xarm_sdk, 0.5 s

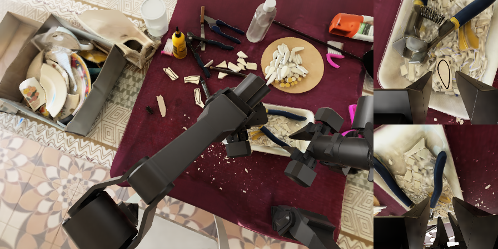R 212 -230 85, 20 28 -94, -85 53 -2, 31. L 269 -104 31, 5 -37 -93, -99 -14 1, 32. Camera 167 30 587, 19 4 -98, 1 -100 -4
right.set_servo_cartesian([212.4, -229.8, 85.4, -179.0, 20.2, -122.0])
right.set_gripper_position(308)
left.set_servo_cartesian([269.3, -103.7, 30.9, 179.7, -21.6, -81.8])
left.set_gripper_position(318)

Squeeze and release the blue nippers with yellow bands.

right.set_servo_cartesian([215.8, -229.9, 55.4, -179.1, 20.3, -122.2])
right.set_gripper_position(317)
left.set_servo_cartesian([269.6, -104.0, 70.6, 179.7, -21.0, -89.4])
left.set_gripper_position(445)
